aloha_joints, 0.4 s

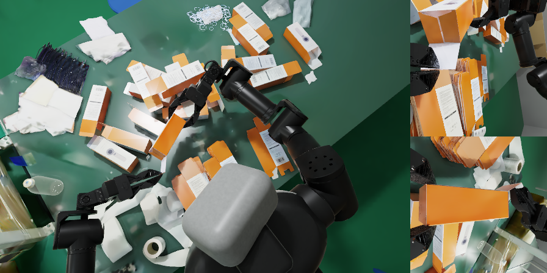R joints -40 -25 28 -59 -4 -30 90, 473 -79 157, -15 84 -52, 85 38 36, 60. L joints -13 55 -26 -111 25 3 -71, 330 90 193, -17 -88 -44, -97 24 -11, 1. Camera 133 29 1091, 23 -17 -96, -59 -81 0
[-0.224, 0.964, -0.451, -1.931, 0.439, 0.054, -1.233, 0.01, -0.700, -0.434, 0.484, -1.029, -0.076, -0.532, 1.574, 0.65]

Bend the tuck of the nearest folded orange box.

[-0.384, 0.875, -0.543, -1.817, 0.411, 0.080, -1.412, 0.00, -0.700, -0.434, 0.484, -1.029, -0.076, -0.532, 1.574, 0.49]
